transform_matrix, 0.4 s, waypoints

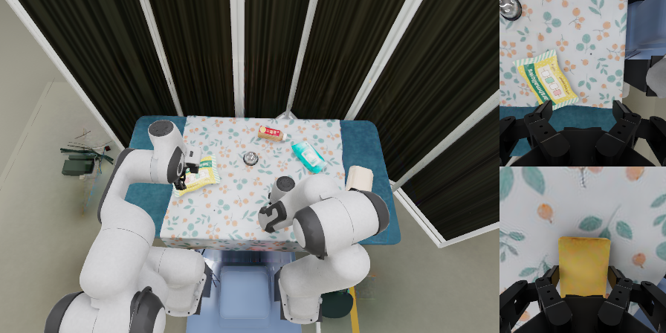R 306 -140 33, 1 0 -100, -88 -48 -1, 68. L 333 243 304, 1 -1 -100, -100 1 -1, 85. Camera -104 -12 1237, 47 1 -88, 5 -100 2
right matrix: 0.476 -0.879 0.014 0.306 -0.879 -0.476 0.000 -0.140 0.006 -0.012 -1.000 0.033; gripper: 0.068
left matrix: -0.005 -1.000 0.015 0.333 -1.000 0.005 -0.014 0.243 0.014 -0.015 -1.000 0.304; gripper: 0.085

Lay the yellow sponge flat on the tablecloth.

right matrix: 0.462 -0.887 -0.004 0.306 -0.887 -0.462 0.001 -0.138 -0.002 0.003 -1.000 0.025; gripper: 0.016
